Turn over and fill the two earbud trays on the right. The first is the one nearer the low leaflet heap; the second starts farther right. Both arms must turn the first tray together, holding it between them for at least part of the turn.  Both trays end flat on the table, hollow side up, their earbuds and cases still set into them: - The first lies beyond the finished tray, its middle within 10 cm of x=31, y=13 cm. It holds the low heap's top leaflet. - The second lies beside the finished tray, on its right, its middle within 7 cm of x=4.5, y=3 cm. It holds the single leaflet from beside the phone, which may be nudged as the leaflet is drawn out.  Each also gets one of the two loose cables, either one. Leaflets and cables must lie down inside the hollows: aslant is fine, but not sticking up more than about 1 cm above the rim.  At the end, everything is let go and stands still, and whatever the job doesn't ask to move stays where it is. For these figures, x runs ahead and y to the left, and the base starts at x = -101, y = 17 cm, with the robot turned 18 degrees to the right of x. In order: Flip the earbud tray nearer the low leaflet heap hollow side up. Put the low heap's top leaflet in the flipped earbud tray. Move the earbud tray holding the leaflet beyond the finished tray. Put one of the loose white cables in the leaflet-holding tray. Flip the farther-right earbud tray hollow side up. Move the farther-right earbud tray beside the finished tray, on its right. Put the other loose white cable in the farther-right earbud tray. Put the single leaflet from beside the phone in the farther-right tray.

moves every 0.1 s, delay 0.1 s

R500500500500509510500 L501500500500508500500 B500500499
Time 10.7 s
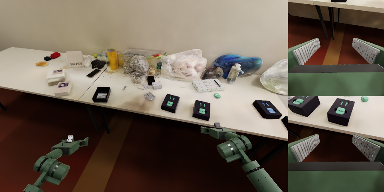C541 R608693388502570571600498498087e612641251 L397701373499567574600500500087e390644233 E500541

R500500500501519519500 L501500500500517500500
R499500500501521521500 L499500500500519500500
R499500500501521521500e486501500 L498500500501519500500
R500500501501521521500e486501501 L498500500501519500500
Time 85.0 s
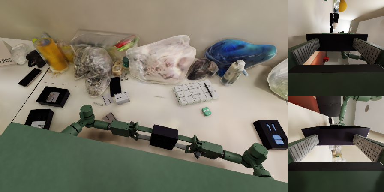C558 R538674296405501530503401515090e610635207 L516674302598502482504401515089e402636258 E512558

R492503502484509502500 L493504502485491506500
R492504502484509501500 L493504502486491507500
R492504501484509500500 L493504501486491507500
R493504501485509500500 L493505501486491507500
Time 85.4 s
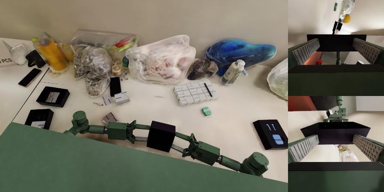C558 R536676298410509542509408539090e605634196 L513676304599509496510408538089e399636246 E512558

R493505501485508500500 L493506501486492508500
R493506502484508499500 L494506501486493509500
R493507502484508498500 L494507502487493509500e503496479
R493507501484507498500 L494507502487493509500e507496481
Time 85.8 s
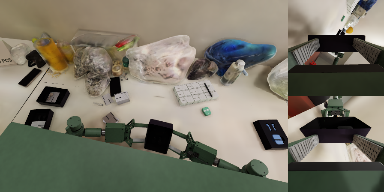C558 R534679299416522550515421559089e600631187 L509679305597522505515420559089e397634237 E512558

R493507501483506498500 L495508502486493510500
R493508502483506498500 L495508502486494510500
R493509503483506498500 L495508503487495510500
R494509502483505498500 L495509503486496510500
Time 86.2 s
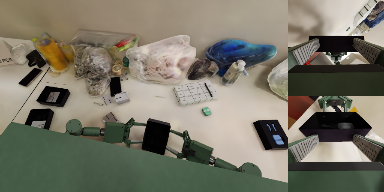C558 R532683301423539551519438576089e595629184 L506683307592539508519438576089e401633231 E512558

R494509503483504498500 L496510503486496510500
R494509504483503498500 L496510504486497510500
R494510504483502499500 L497511504485498509500
R494511504483502500500 L497511505486498509500
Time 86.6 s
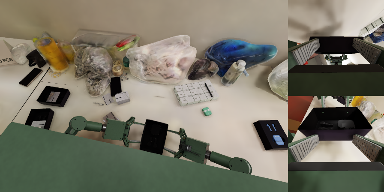C558 R530688301428554542523461589088e590631189 L504688308584554502523461589088e406634235 E512558

R496506504490501500500 L499506503491499505500
R497506504491500501500 L500506503491500504500
R496511502486501502500 L498510503487500506500
R496507504490500501500 L499507504491500504500
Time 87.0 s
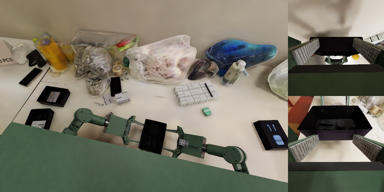C558 R529692302428561532525480595088e588633199 L502693309578562493525480595088e410635244 E512558

R497507503490500501500 L500508503491500503500
R497511502487500502500 L500511502488500504500
R497510504489500503500 L500509504489500503500
R498507503495500502500 L501506503495500501500
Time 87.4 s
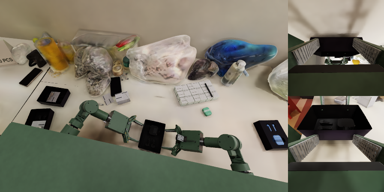C558 R528697303427565521526498597088e589634209 L501698310574565482526497597088e413636253 E512558

R498506501 L501505501
R504503498 L495503501
R510500496 L490500503
R511501497 L490500503
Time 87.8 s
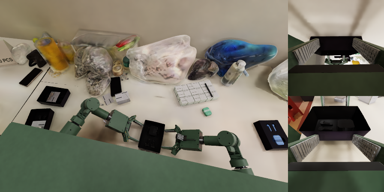C558 R529699303426564519525501597086e590635212 L500699311574564480525500597086e413636256 E512558

R506495499 L495494502
R503489499 L498489501
R503487499 L499487500
R503487499 L499487500
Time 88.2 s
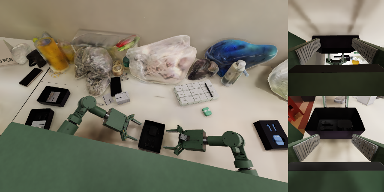C558 R532696302426564519525501597084e591635211 L498696311574564481525500597085e411636257 E512558

R503487499 L499487500
R503487499 L499487500
R503487500 L499487500
R501492500 L500491500
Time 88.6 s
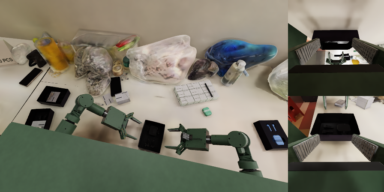C558 R533690302426564519525501597084e592635210 L497690311574564481525500597085e412636257 E512558

R504493499 L503493500
R508490498 L505491499
R509490498 L506490498
R507492499 L505492498e509499498
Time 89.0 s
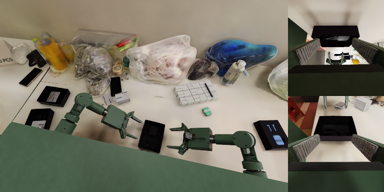C558 R535686301426564519525501597084e592635210 L499686311574564481525500597085e413636257 E512558

R503496499 L503496499e507499499
hold
hold
hold
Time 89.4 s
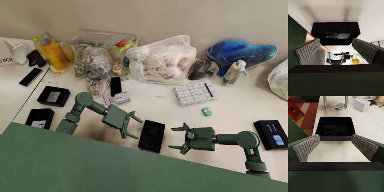C558 R537684301426564519525500597084e593635210 L500685311574564480526500597085e415636257 E512558

L507501503499500501500e502500507
L523503511499501505500e507499523
L538505519500501509500e513496541
L544507525502501512500e516491551
L540508528505501514500e517487553
